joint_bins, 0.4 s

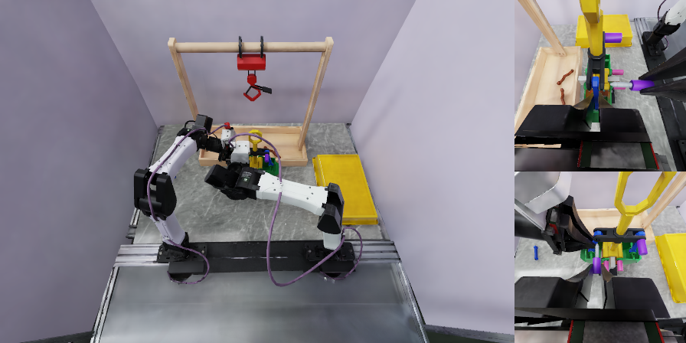R joints 71 108 105 -55 63 54, 265 56 278, 92 -5 -38, -5 -100 0, 16. L joints -16 101 86 -45 67 58, 343 66 236, -5 -94 -34, -100 5 -1, 9. Camera -184 0 968, 53 -1 -85, -1 -100 0

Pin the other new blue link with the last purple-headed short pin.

123 128 130 132 123 120 0 128 128 128 128 128 128 0
